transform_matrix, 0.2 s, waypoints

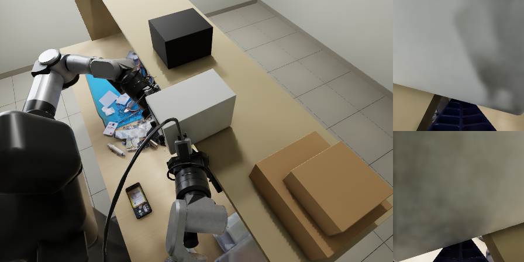R 416 -36 421, 32 87 -36, 95 -31 10, 0. L 414 60 422, 32 -88 -35, -95 -31 -9, 0. Camera 261 -369 1060, 28 48 -83, 87 -49 1
right matrix: 0.029 0.945 0.325 0.416 0.373 -0.312 0.874 -0.036 0.927 0.096 -0.362 0.421; gripper: 0.000
left matrix: 0.027 -0.947 0.320 0.414 -0.366 -0.307 -0.878 0.060 0.930 -0.093 -0.355 0.422; gripper: 0.000

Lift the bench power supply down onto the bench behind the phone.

right matrix: -0.057 0.971 0.231 0.414 0.367 -0.195 0.909 -0.032 0.928 0.137 -0.346 0.435
left matrix: -0.058 -0.975 0.216 0.412 -0.362 -0.181 -0.914 0.056 0.930 -0.131 -0.343 0.434
